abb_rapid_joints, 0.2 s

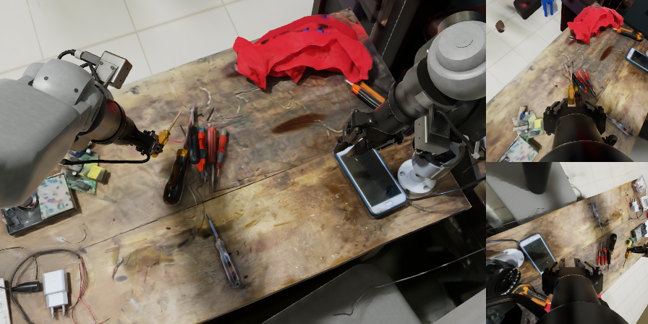R joints 14 24 -82 115 -24 1 -39, 364 -166 123, 19 32 -93, 51 77 37, 24. L joints -30 -66 107 -67 -89 26 27, 554 110 88, 4 -32 -95, -85 -51 14, 19. Camera 129 172 941, 34 -20 -92, -50 -86 0
T_ROB_R: MoveAbsJ [13.9,23.5,-82.1,115.0,-23.6,1.2,-38.5], vmax, fine, tool0;
T_ROB_R: g_MoveTo 23.8;
T_ROB_L: MoveAbsJ [-30.4,-66.4,107.3,-67.2,-89.4,26.5,26.9], vmax, fine, tool0;
T_ROB_L: g_MoveTo 19.0;

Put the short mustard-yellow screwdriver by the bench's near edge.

T_ROB_R: g_MoveTo 24.4;
T_ROB_L: MoveAbsJ [-30.5,-66.6,107.3,-67.0,-89.4,26.4,27.0], vmax, fine, tool0;
T_ROB_L: g_MoveTo 0.0;
